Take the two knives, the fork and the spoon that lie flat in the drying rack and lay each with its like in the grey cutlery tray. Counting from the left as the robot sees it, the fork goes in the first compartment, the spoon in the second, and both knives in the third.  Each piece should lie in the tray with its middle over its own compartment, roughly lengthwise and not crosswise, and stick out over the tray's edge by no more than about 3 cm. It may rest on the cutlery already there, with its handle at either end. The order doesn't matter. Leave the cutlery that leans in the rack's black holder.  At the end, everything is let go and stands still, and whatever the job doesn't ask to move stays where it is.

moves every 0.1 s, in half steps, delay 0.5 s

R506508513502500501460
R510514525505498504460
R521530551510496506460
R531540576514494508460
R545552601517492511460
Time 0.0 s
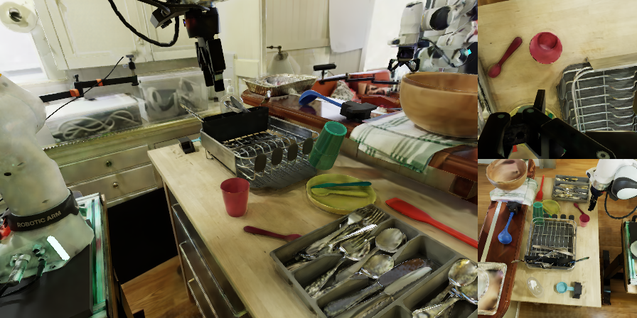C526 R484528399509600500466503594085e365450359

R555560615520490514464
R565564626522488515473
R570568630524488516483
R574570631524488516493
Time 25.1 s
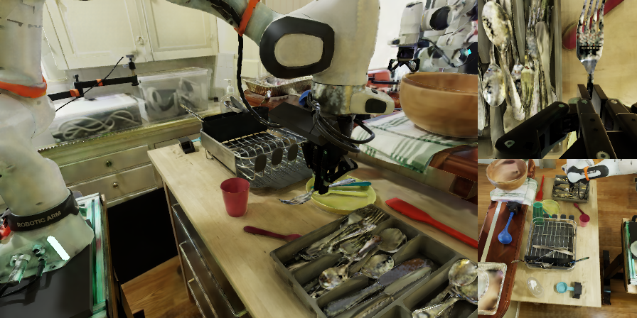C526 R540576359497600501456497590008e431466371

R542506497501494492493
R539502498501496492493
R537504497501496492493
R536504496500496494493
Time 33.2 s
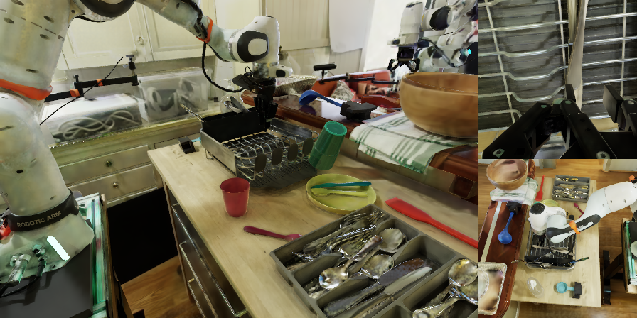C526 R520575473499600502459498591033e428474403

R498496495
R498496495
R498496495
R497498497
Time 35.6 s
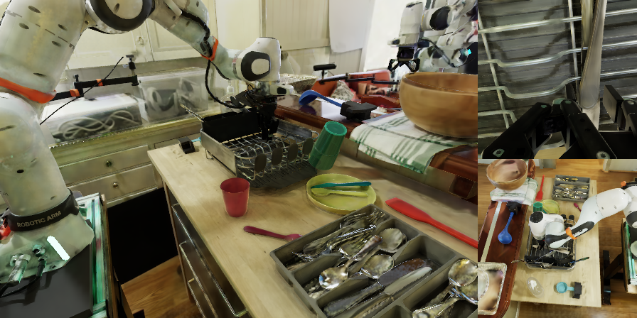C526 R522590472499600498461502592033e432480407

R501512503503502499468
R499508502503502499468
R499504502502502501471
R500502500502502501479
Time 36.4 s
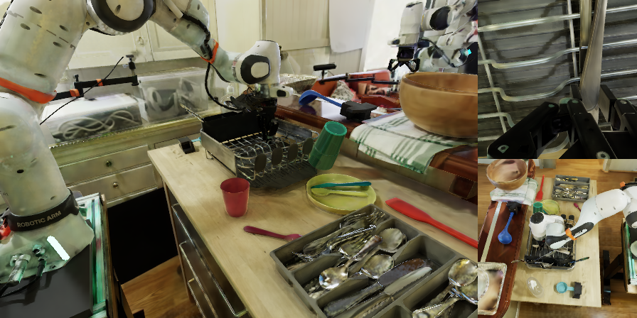C526 R522592473500600499462501592022e433481407

hold
hold
hold
R509498505
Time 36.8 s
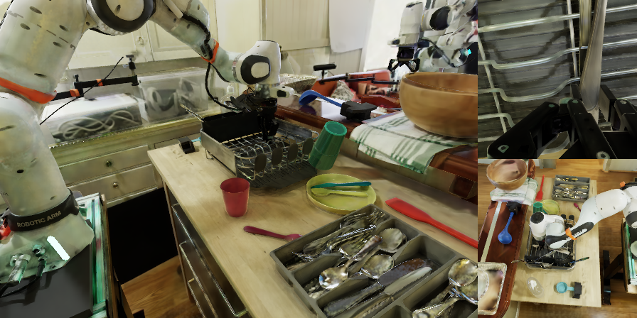C526 R522592473500600499462501593022e433481407

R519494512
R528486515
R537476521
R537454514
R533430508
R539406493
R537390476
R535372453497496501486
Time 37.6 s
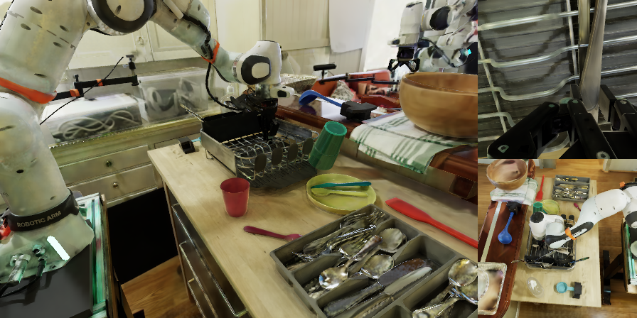C526 R523592473500600500463500593022e433481407

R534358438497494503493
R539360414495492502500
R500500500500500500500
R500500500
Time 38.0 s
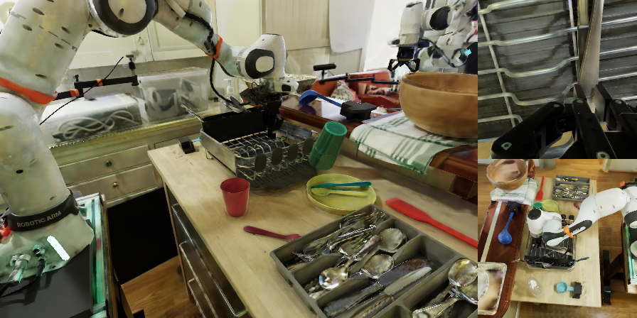C526 R527586473501600501464500593011e434481406

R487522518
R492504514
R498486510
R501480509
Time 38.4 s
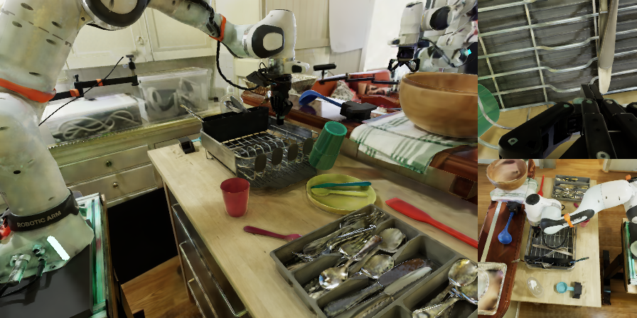C526 R534571465502600501466499594000e434478402

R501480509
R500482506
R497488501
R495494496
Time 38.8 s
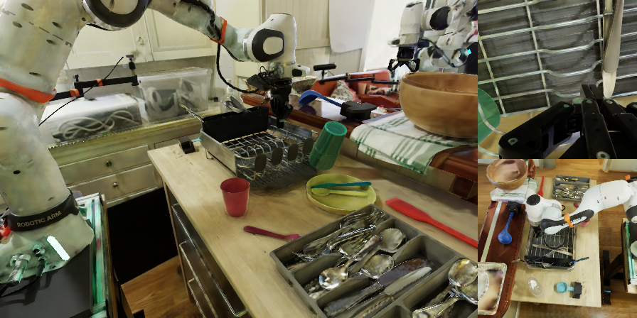C526 R533575465501600501466499594000e434478402

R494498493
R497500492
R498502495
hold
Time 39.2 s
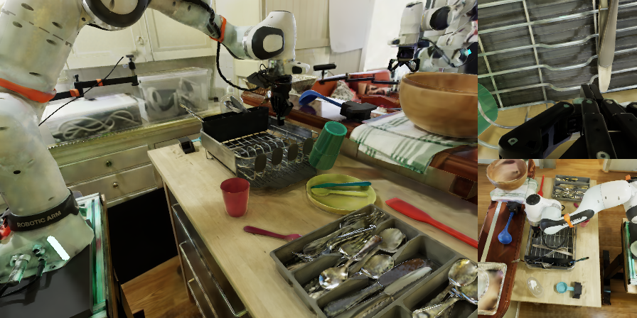C526 R534573467502600502465499594000e434478402

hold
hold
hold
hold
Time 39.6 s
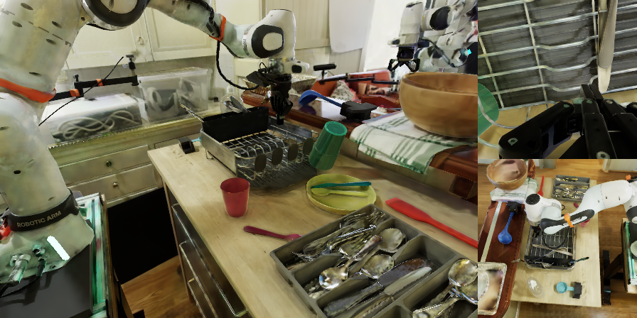C526 R533572467502600501465499594000e434478402

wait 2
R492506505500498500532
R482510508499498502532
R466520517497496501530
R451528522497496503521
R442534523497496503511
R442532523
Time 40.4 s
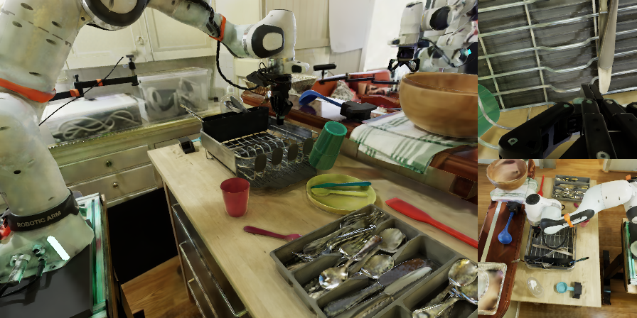C526 R533572467501600501465500594002e434478402

R454526514498498499500
R464518510499498497500
R480510503
R490504498
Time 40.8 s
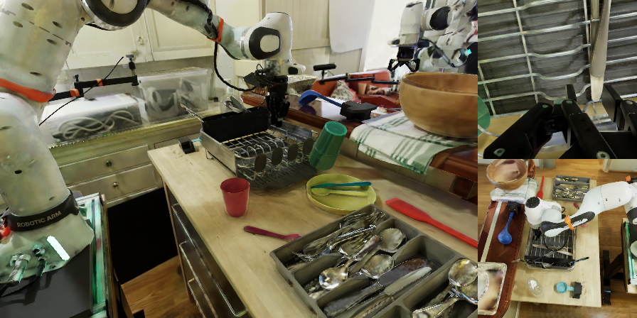C526 R528575470499600500463500593033e432478404

R498500495
R500500496
R500500496
R500502496
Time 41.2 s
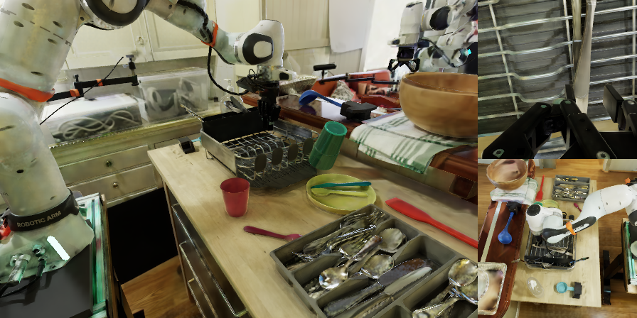C526 R522578473497600498463501593033e431478405

R498502495
hold
hold
hold
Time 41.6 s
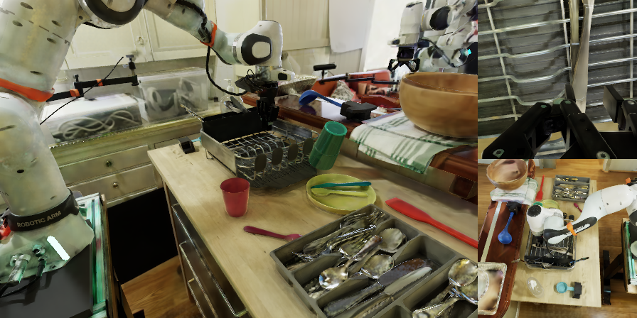C526 R521578473498600498463501593033e430477405

hold
hold
hold
hold
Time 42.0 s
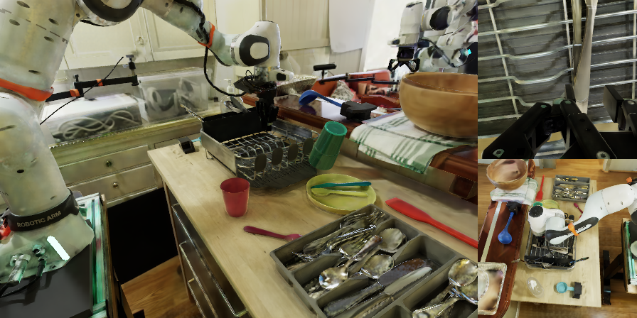C526 R521579472499600498462502593033e430476404

hold
hold
R503514503
R507528505
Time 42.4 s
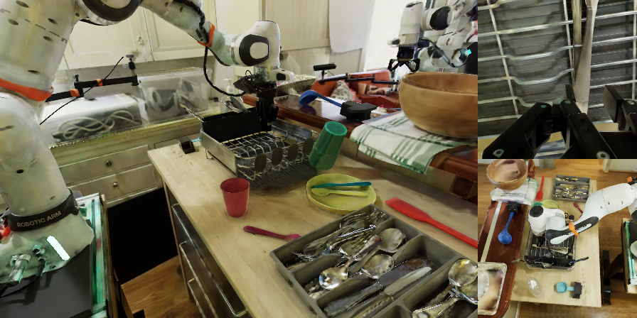C526 R521578472499600498462501593033e430476404

R508550507
R510570508
R510570508
R509562505
R509546505
R507534505
R507528505
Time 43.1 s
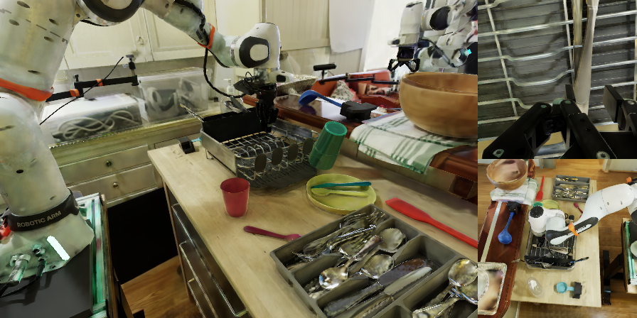C526 R521581472499600499462501593033e430476404

R507526505
R505522504
R506518502
R506514502
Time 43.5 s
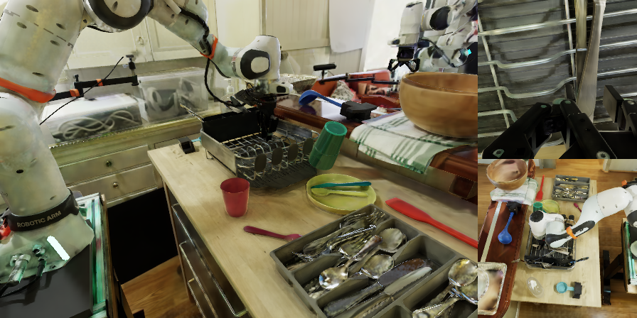C526 R521589472499600498462501593033e432479406

R506512502
R506510502
R506510502
R506510502500500500468
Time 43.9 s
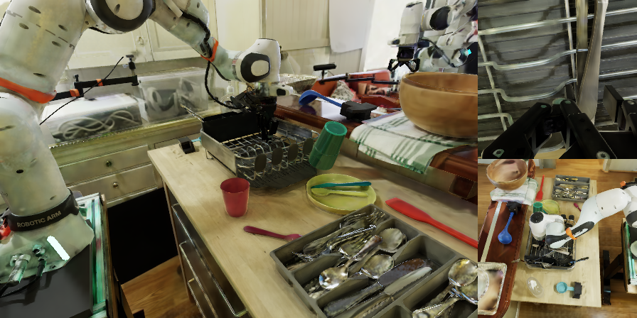C526 R521591473499600498462501593033e433480406

R504508500500500500468
R504506500500500500471
R506500502501500498480
R504500501501500498481
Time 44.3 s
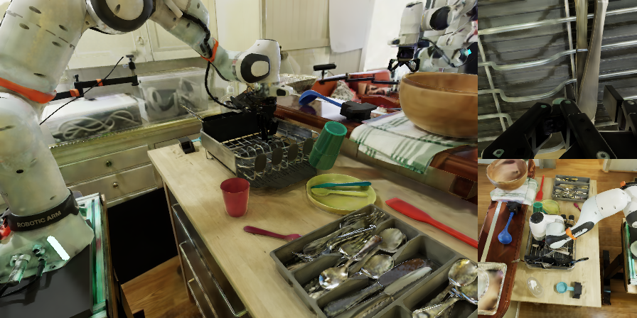C526 R521591473500600499462501593033e433480406

R504500501500500500481
hold
hold
R510494506
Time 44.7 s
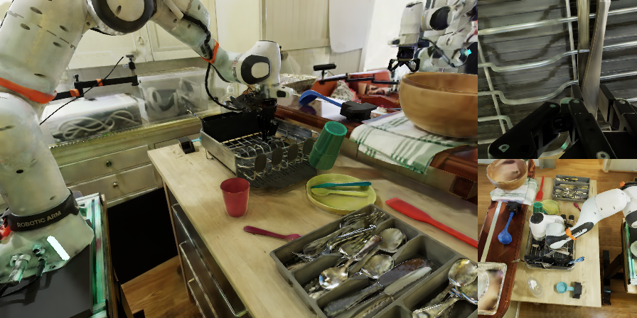C526 R522592473499600498462501593020e433481407

R519488512
R519468507
R515448501
R513428494
R507416488
R499420485
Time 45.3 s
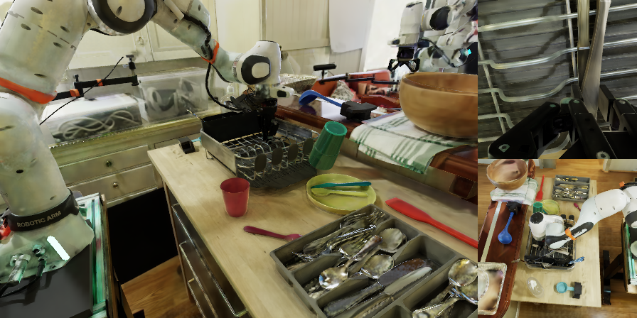C526 R523592473500600499462501593020e433481407

R491428484
R486446486
R482462487499496504490
R481474488497496503490
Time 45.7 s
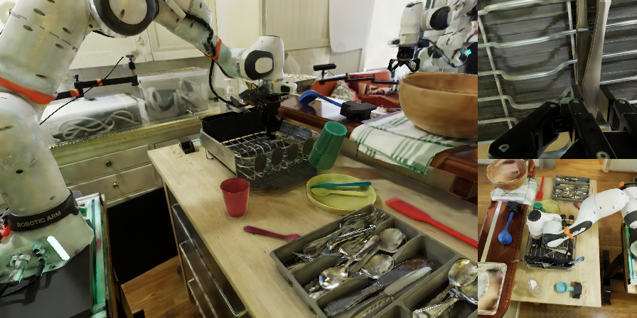C526 R526588474501600500463501593020e434482407

R481480488497496503490
R481480488496496505490
R481480488496496505490
R483480489499496504490
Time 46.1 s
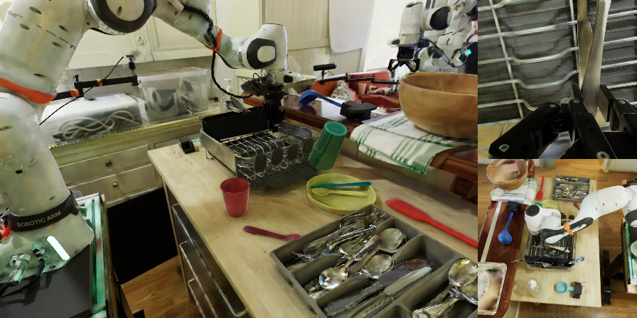C526 R528580474501600500464501593020e434481406

R488484493
R491490495
R491498495
R493504497
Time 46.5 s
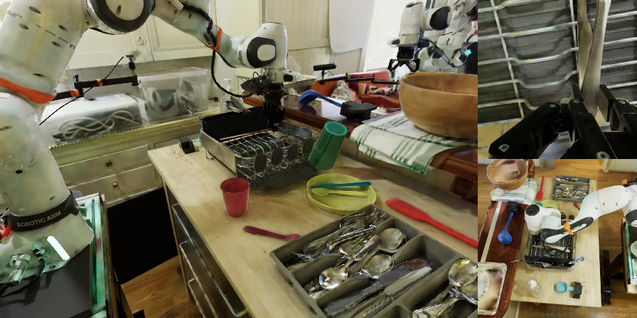C526 R528580473501600499464501593020e433480405

R496506499
R499506502
hold
R503500503
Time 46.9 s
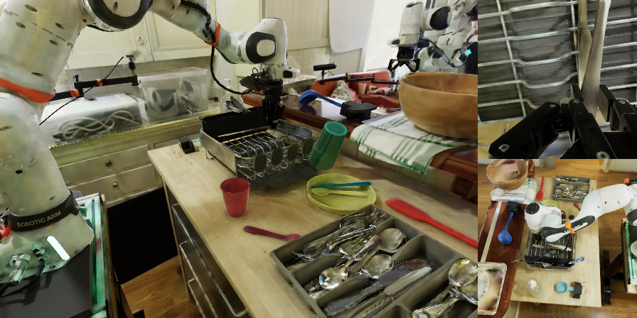C526 R526577472500600499462501593020e432479405

R503500503
R503500503
R503500503
R503500503
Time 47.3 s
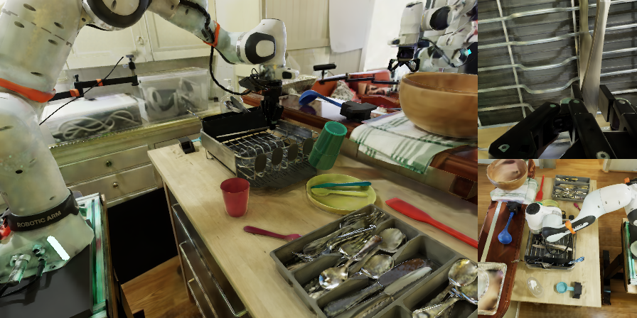C526 R525577472499600498462501592020e432478405

R503500503
hold
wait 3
R501486496
R504470495
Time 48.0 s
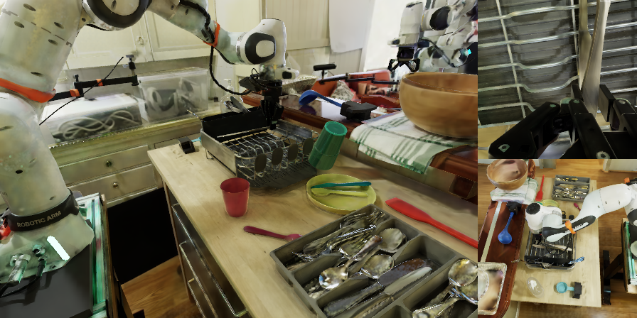C526 R526577472499600499462501593020e432478404

R510448485
R514430475
R526420450
R536418428
R549426399497498503490
R555438380497498503490
R555454367495496502490
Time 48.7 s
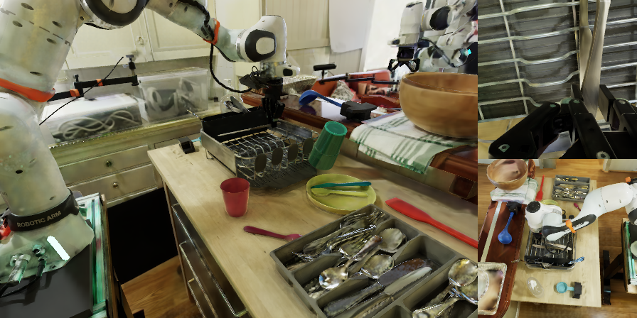C526 R527574472501600500462501593020e432477404

R552466364492494503490
R547478361490492503490
R542486362490492503490
R543494360489492500490
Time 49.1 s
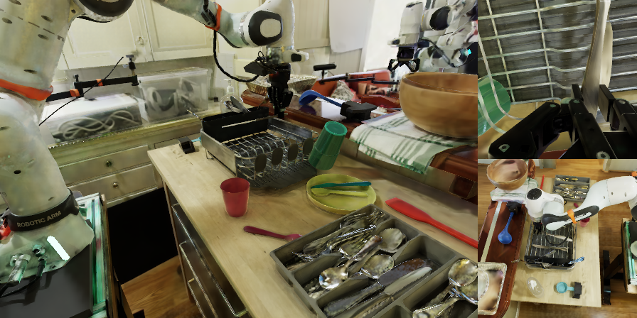C526 R533563461502600500462501592020e431474399

R540500357489492500490
R540508355489492500490
R542512356490492498490
R546518357490492498490
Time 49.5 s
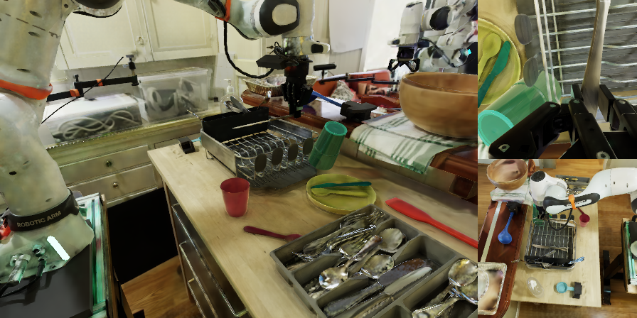C526 R543557438503600497459503591020e432472392

R550524358491492496490
R554528360491494496490
R557534361491494496490
R562538361491494496490
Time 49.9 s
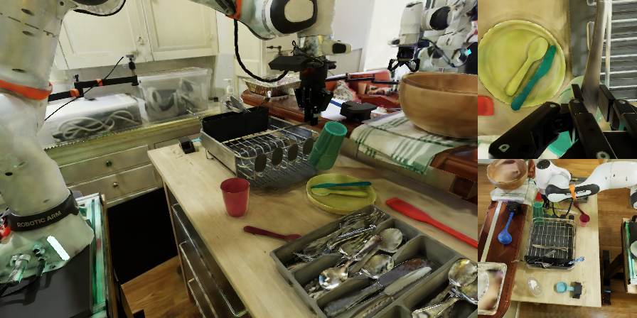C526 R550558416503600495457506590020e434471387

R565540362490492498490
R567540363490492498490
R574538363491492496490
R578538363491494496490
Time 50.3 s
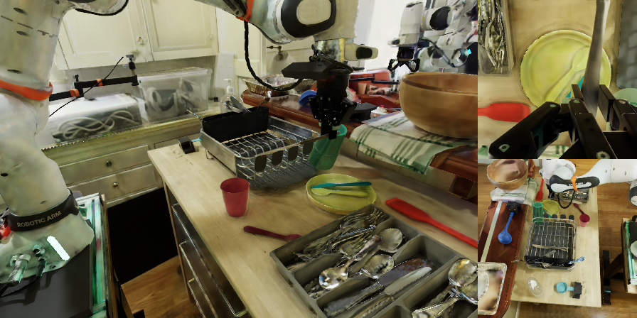C526 R556560394504600493455508589020e437472381

R578538363493494497490
R579546367493494497490
R579552372493492497490
R573564387494494498490
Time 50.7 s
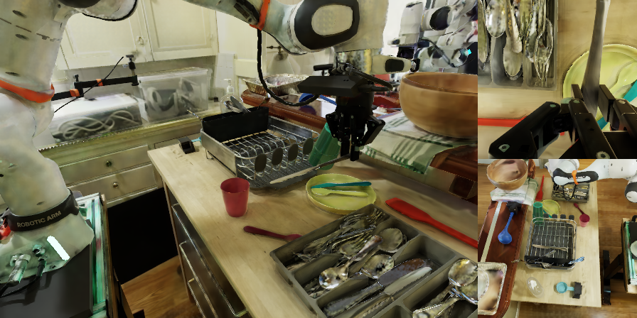C526 R561565375505599491453511588020e440475376

R570572400494496498490
R563578419
R557580434
R549570455
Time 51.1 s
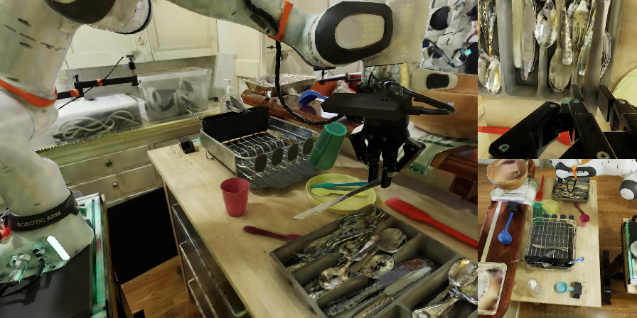C526 R568569354506599488451514586020e446481370

R542558469
R534538483
R528522494
R524510499
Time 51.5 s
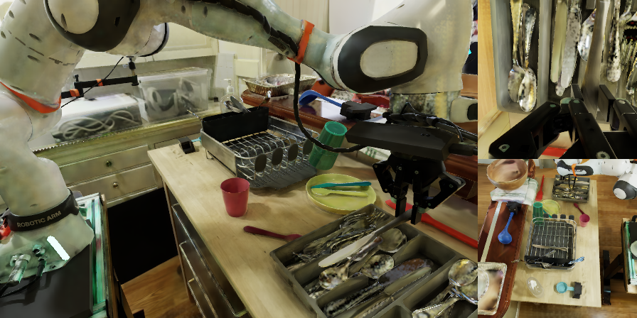C526 R574580337506599486450516585020e453492364

R522506500
R518506498
R515510499
R513510499
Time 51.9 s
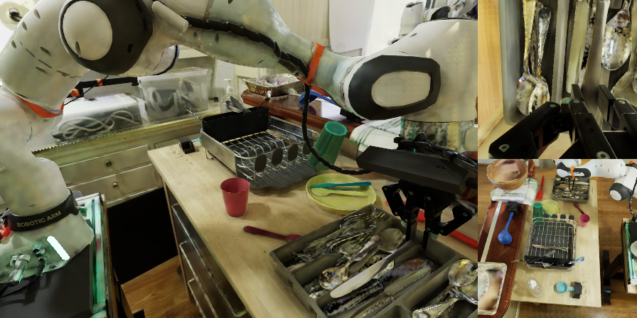C526 R577586333506599485449516585020e456498362

R511504500
R508498501
R504492501
R499490502
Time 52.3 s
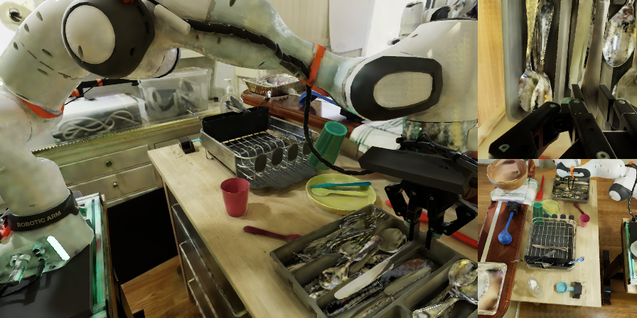C526 R578586333507599485449517585020e457500362

R497492503
R495496502
R496500500
R494500500
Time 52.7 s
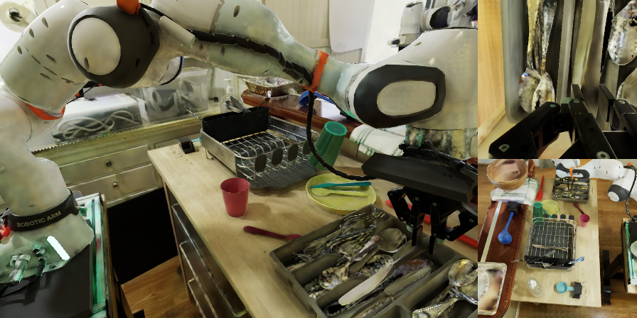C526 R580588333508599485449517585020e458503361

R496500500
R496500500
R496500500
R496500500
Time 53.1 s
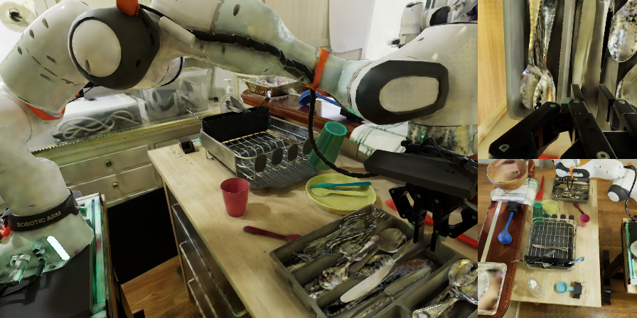C526 R580587333508599486449516585020e458503361

R496500500
R496500500
R496500500
hold
hold
R498496499
R498496499
R500496500
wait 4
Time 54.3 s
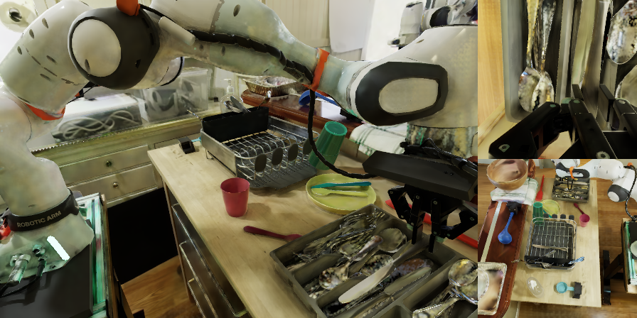C526 R580587333507599486449516585020e458503361

hold
hold
hold
R501512496
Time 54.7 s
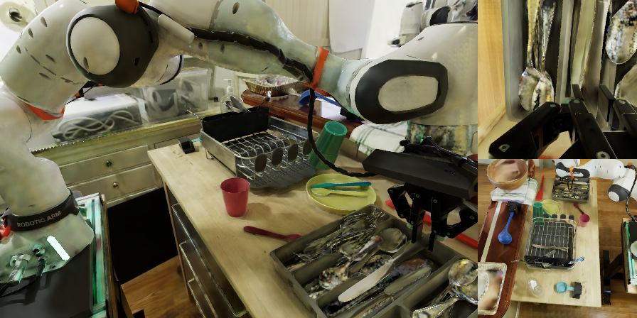C526 R579587333507599486449516585020e458503361

R501526496
R501540496499500497490
R502550494
R503548497
R503544497
R507538498
R510536497
R511528498
R511520498
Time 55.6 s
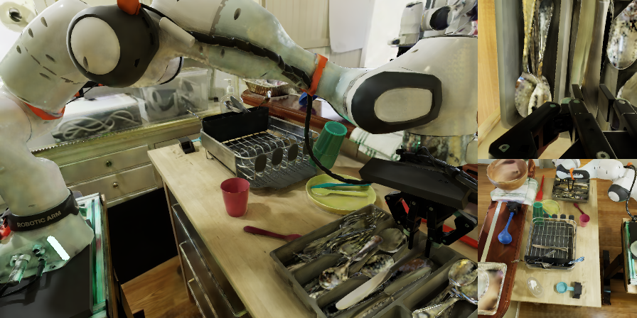C526 R579591333507599486449516585020e458503361

R511514498497500497514
R511512498497500497507
R511510498499500497507
R510510497
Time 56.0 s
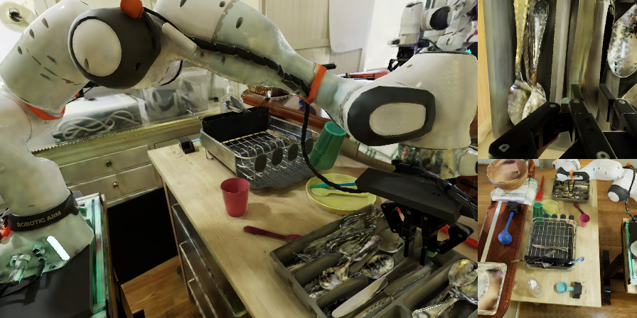C526 R578596333507599486449516584020e458503361

R508510497
R508510497
R508508497
R508504497
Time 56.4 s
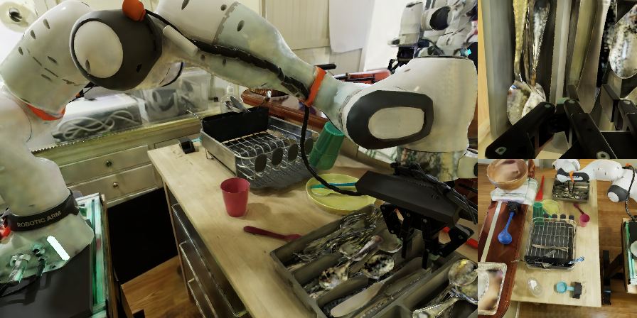C526 R578597333508599485448517584027e458504361

R508500497
R505498498
R503498497
hold
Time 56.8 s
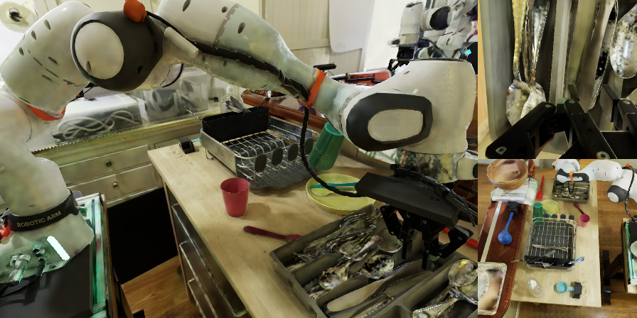C526 R578598333508598485448517584027e458504361

hold
hold
R497500503
R497500503
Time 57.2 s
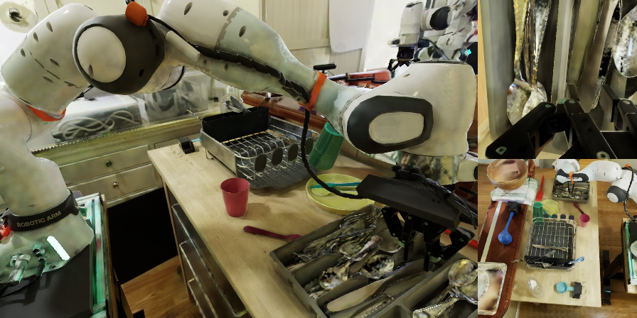C526 R579598333509598485448518584027e459505361

R497500503
R497500503
R497500503
R497498503
